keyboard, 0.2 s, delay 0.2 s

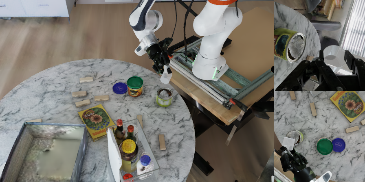R 152 853 914, 45 39 -81, 31 -91 -27, 47. Camera 1018, 0 73 68, 100 0 0

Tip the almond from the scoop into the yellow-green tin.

> f11 w14 i10 e2 l9 x40
